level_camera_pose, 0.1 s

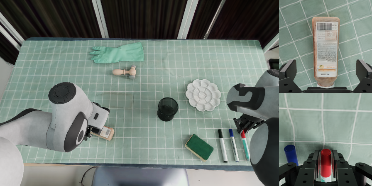R 462 849 189, 1 93 -38, 100 0 2, 16. L -201 750 190, 1 100 -1, -34 0 -94, 80. Camera 873, -1 91 41, 100 2 0
R616712297501593462600500502016 L450688298501600499466500406080

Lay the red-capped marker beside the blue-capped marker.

R616712297501593462600500502004
